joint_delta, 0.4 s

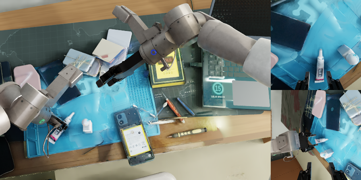R joints 101 41 -117 -80 144 55 11, 440 -33 170, -12 79 -60, 22 -57 -79, 40. L joints -112 33 129 -103 -120 54 15, 399 131 57, 7 -8 -99, -77 -64 0, 39. Camera 136 -36 969, 31 -8 -95, -25 -97 0

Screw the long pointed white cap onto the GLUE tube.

R502499495500500499503501 L481504498496491515495501
